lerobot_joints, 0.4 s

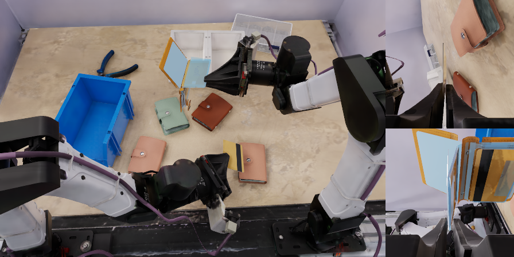R joints 10 105 44 60 -70 90, 325 -73 201, 18 98 0, -2 0 -100, 6. L joints -77 102 34 45 -13 86, 167 -103 90, 41 -82 -39, -16 35 -92, 1. Camera -119 -15 702, 53 -2 -85, -4 -100 0
{"right_j1.pos": 9.6, "right_j2.pos": 104.8, "right_j3.pos": 44.1, "right_j4.pos": 60.4, "right_j5.pos": -69.7, "right_j6.pos": 90.4, "right_grip.pos": 7, "left_j1.pos": -77.1, "left_j2.pos": 102.0, "left_j3.pos": 33.8, "left_j4.pos": 45.1, "left_j5.pos": -13.1, "left_j6.pos": 86.3, "left_grip.pos": 1}

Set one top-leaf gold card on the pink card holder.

{"right_j1.pos": 9.6, "right_j2.pos": 104.8, "right_j3.pos": 44.1, "right_j4.pos": 60.4, "right_j5.pos": -69.7, "right_j6.pos": 90.4, "right_grip.pos": 0, "left_j1.pos": -79.0, "left_j2.pos": 108.4, "left_j3.pos": 39.0, "left_j4.pos": 48.1, "left_j5.pos": -15.9, "left_j6.pos": 85.1, "left_grip.pos": 0}
